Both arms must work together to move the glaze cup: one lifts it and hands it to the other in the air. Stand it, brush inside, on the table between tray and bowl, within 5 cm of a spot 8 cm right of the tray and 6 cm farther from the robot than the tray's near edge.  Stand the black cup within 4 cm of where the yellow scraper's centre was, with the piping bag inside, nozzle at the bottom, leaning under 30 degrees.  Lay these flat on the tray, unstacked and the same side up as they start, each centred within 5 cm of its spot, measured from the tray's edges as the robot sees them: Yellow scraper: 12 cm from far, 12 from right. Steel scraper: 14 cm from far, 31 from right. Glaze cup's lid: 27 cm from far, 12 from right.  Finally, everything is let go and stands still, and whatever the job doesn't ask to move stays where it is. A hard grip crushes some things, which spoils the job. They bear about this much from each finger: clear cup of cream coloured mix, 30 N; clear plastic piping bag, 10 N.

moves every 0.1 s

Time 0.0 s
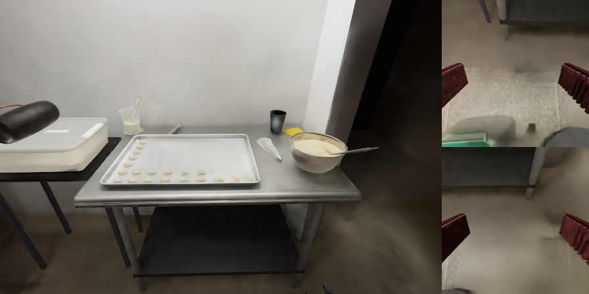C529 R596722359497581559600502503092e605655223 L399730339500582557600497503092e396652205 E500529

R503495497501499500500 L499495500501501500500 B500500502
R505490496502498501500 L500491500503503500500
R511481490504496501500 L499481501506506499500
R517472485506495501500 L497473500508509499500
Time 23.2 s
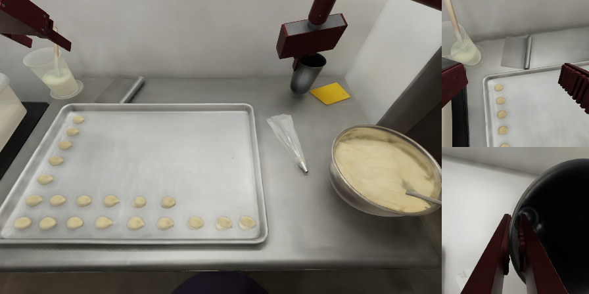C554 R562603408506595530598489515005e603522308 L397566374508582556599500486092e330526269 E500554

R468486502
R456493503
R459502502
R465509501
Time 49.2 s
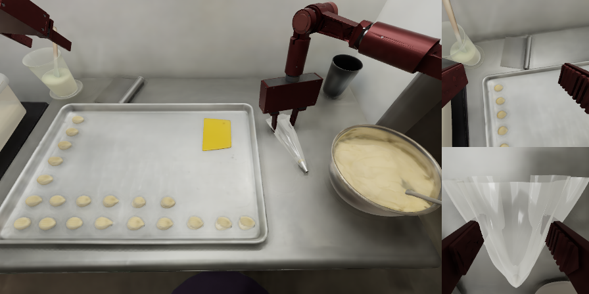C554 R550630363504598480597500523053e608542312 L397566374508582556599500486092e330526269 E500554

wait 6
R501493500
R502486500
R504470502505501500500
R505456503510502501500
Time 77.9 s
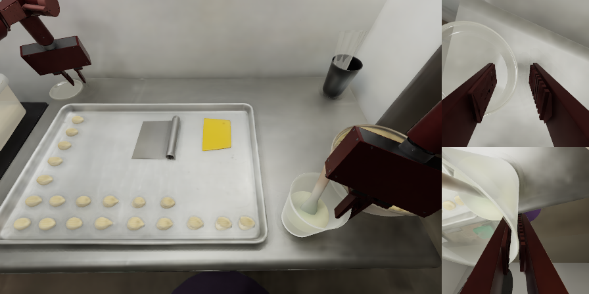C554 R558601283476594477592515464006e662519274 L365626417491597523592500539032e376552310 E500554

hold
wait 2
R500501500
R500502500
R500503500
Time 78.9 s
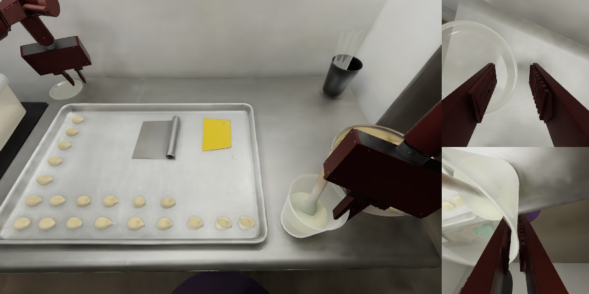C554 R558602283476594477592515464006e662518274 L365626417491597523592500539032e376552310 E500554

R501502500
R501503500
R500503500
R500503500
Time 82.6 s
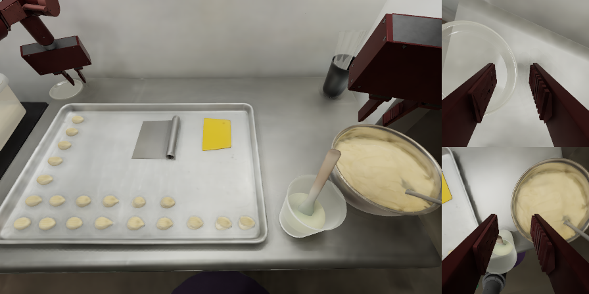C554 R566566315507597524596500474031e645488264 L365626417491597523592500539032e377552310 E500554

hold
L500500500
L500502501
L500502501
L500503501
L500502501
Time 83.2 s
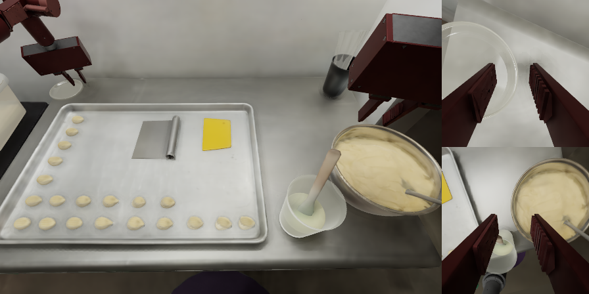C554 R566566315507597524596500474031e645488264 L365627418491597523592500539032e378553310 E500554

L500502501
L500502501
L500502500
L501502500
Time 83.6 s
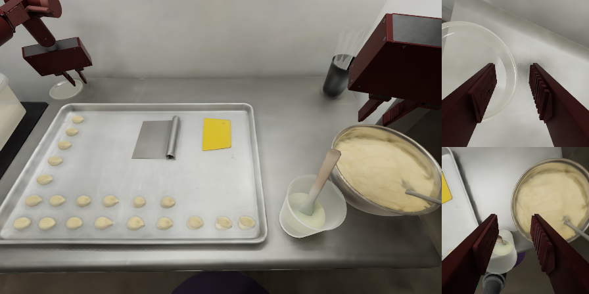C554 R566566315507597524596500474031e645488264 L365628418491597523592500539032e379554311 E500554

L500502501e510504503
L500503501e512505503
L501503501
L500503501e512503503
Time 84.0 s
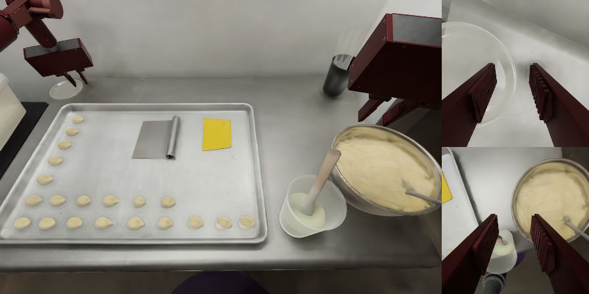C554 R566566315507597524596500474031e645488264 L365629419490597523592500539032e382556311 E500554

L500502501e512502503
L501502500
L501502500
L500503500e506500502
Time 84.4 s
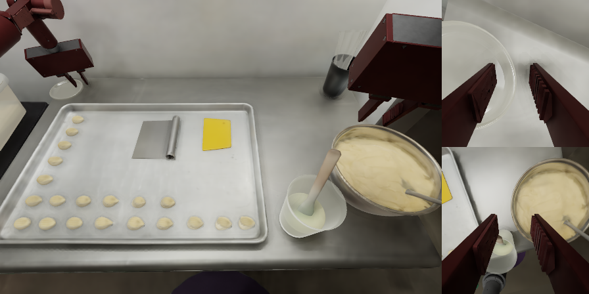C554 R566566315507597524596500474031e645488264 L365630419491597523592500539032e384557312 E500554

L500502500e506500502
L500502500e505498502
L500502500e505498502
L500503500
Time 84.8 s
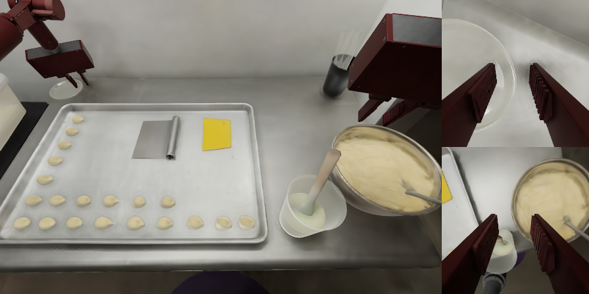C554 R566566315507597524596500474031e645488264 L365631419491597523592500539032e385558312 E500554

L500502500
L500500500
hold
L500499500
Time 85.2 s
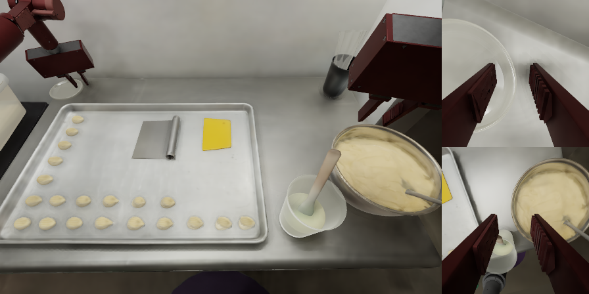C554 R566566315507597524596500474031e645488264 L365631419491597523592500539032e385558312 E500554

hold
hold
L500500500500500500468
L500500500500500500468
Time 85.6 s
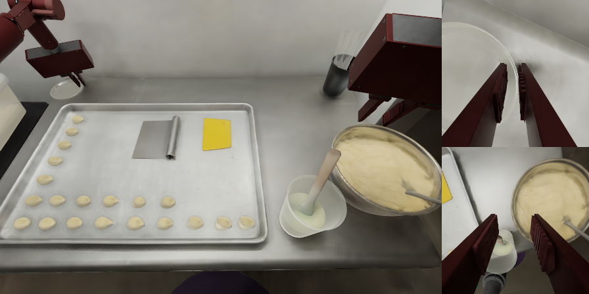C554 R566566315507597524596500474031e645488264 L365630419491597523592500539008e386559312 E500554

L500500500500500500490
L500500500500500500495
L500500500500500500495
L500500500500500500495
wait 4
L500492500
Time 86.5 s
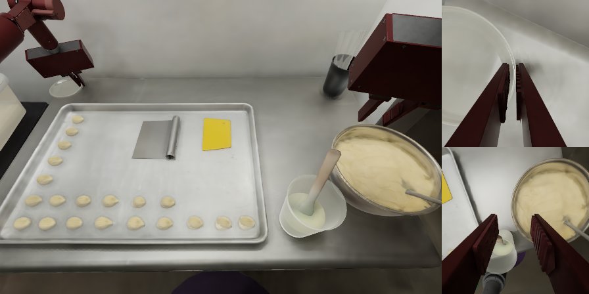C554 R566566315507597524596500474031e645488264 L365630419491597523592500539005e386558312 E500554

L500484500
L501475500
L501467500e492482499
L506460497e474473493
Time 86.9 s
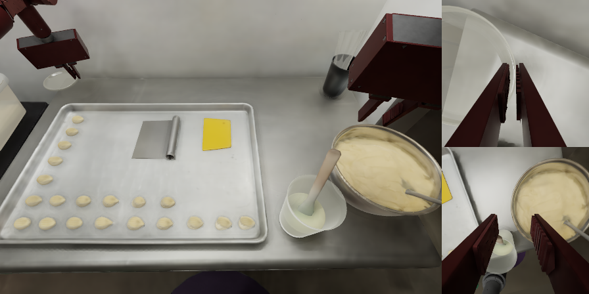C554 R566566315507597524596500474031e645488264 L366620418491597522592500539005e384552312 E500554

L510454493500499500495
L516443490501499500495
L517434489
L520434487500499500495
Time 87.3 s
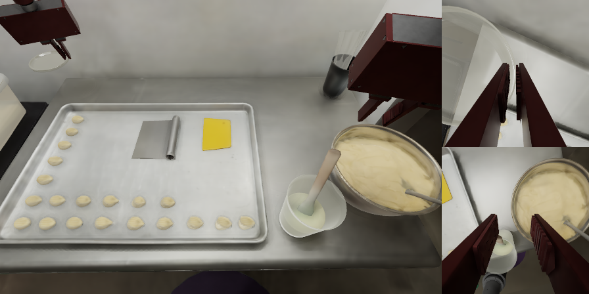C554 R566566315507597524596500474031e645488264 L372596413490597522591500541005e374538308 E500554

L524435485500498500495
L535444479501498500496
L544451473
L550462469500499501495
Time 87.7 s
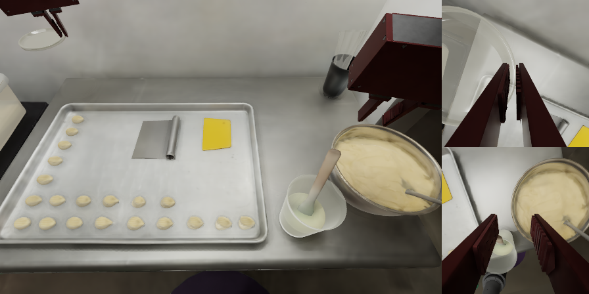C554 R566566315507597524596500474031e645488264 L389574403489597522590500544005e372525304 E500554

L552471467
L555478465501499500495
L557483464
L557488463500499500495
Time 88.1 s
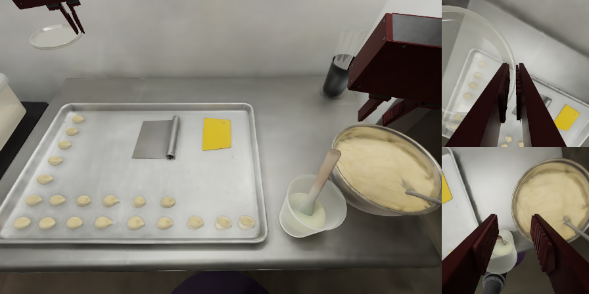C554 R566566315507597524596500474031e645488264 L412565388489597522588500547005e372518301 E500554

L557491463
L558494463500499500495
L558497463
L560499463500499501496
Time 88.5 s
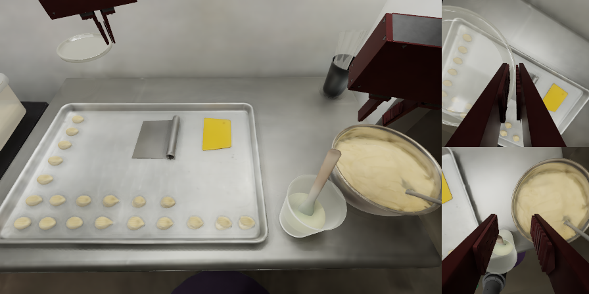C554 R566566315507597524596500474031e645488264 L438563372488597522587500549005e379513301 E500554

L559501463
L559504463500499500495
L559507462
L558511463500499500496
